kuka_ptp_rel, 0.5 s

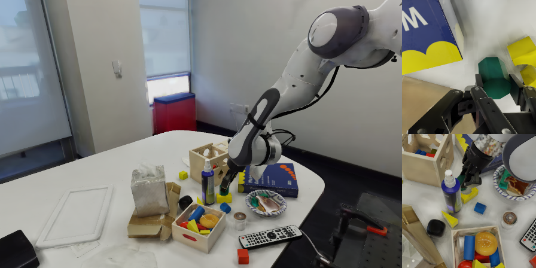R joints -34 62 15 -103 -1 181 -40, 645 -202 39, 36 5 -93, -18 98 -2, 37. Camera 155 523 610, 60 -71 -36, -77 -64 -3

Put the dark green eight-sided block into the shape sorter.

PTP_REL {A1 0.20, A2 -0.03, A3 -0.22, A4 -0.08, A5 -0.03, A6 0.23, A7 0.33}
GRIP(0.4)
